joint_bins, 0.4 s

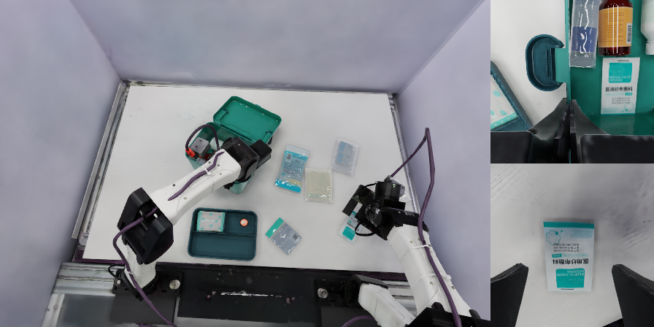R joints -9 71 37 -36 11 23, 222 -354 55, 32 -23 -92, -56 -83 1, 81. L joints -44 118 101 -82 -35 -110, 318 103 121, 30 52 -80, 89 -45 5, 2. Camera 49 10 866, 39 2 -92, 5 -100 0

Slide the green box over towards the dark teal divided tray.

128 128 128 128 128 128 227 128 129 129 127 128 128 0
